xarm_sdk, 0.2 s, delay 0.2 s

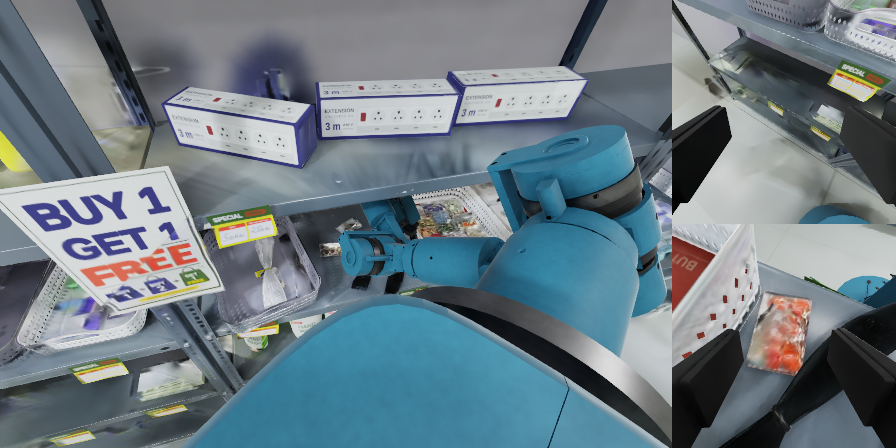R 269 -627 49, -62 7 -78, 13 99 -2, 55. L 487 300 117, 78 0 -62, 0 -100 0, 72. Base. Head -49 46. Camera 40 -44 772, 46 -52 -72, -75 -66 0
right.set_servo_cartesian([269.1, -626.5, 48.6, -178.8, -38.8, 172.0])
right.set_gripper_position(654)
left.set_servo_cartesian([486.7, 299.9, 117.2, -179.8, -51.5, -0.4])
left.set_gripper_position(850)
base.move(0.0, 0.0, 0.0)
head.move(-49.0, 45.7)

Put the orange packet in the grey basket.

right.set_servo_cartesian([265.3, -628.5, 47.9, -179.1, -38.7, 169.5])
right.set_gripper_position(657)
left.set_servo_cartesian([486.8, 300.0, 116.9, -180.0, -51.6, -0.2])
head.move(-48.8, 45.7)
